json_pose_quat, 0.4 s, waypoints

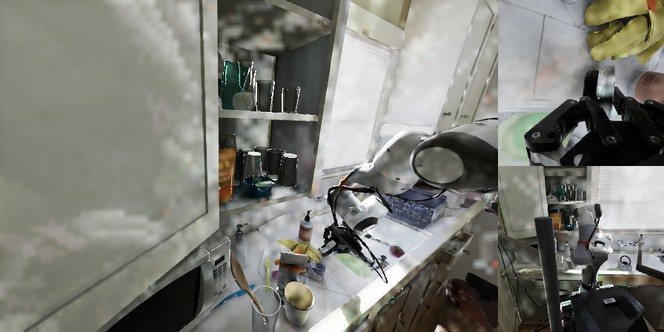R 487 -306 227, 44 2 -90, 90 -8 44, 28. Camera 298 494 827, 65 -71 -27, -73 -69 4
{"arm": {"position": [0.487, -0.306, 0.227], "rotation": [0.144, 0.715, 0.662, 0.174], "gripper": 0.028}}

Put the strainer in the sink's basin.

{"arm": {"position": [0.484, -0.306, 0.227], "rotation": [0.141, 0.716, 0.662, 0.173], "gripper": 0.000}}
